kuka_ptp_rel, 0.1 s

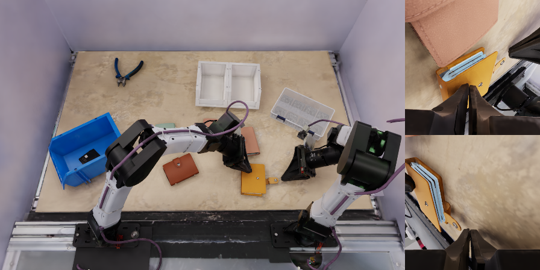R joints -24 103 46 -53 -45 -30, 191 -272 18, 5 74 -67, -2 -67 -74, 0. L joints -52 121 78 -11 26 -59, 214 -144 35, -5 -68 -73, -2 -73 68, 0. Camera -162 10 959, 48 0 -88, 0 -100 0

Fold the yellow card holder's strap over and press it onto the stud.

R: PTP_REL {A1 -0.09, A2 0.06, A3 0.17, A4 -0.24, A5 0.06, A6 -0.11}
L: PTP_REL {A1 0.00, A2 -0.08, A3 -0.06, A4 -0.02, A5 -0.02, A6 -0.01}
